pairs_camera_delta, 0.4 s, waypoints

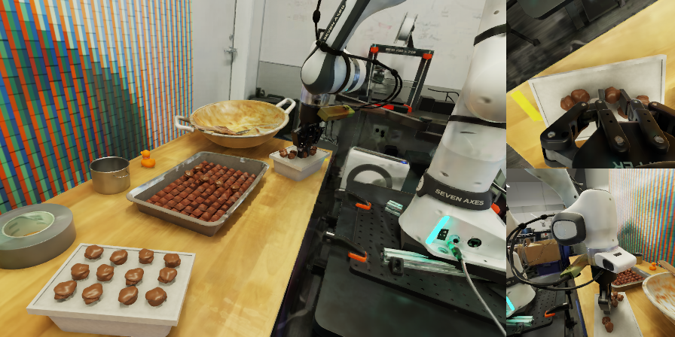R 168 -50 927, -11 89 44, -77 21 -61, 23. Camera 417, 11 -89 -44

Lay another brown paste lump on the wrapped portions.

position x=+5 y=-16 z=-12 rotation rx=-0.1 ry=+0.0 rz=+0.2
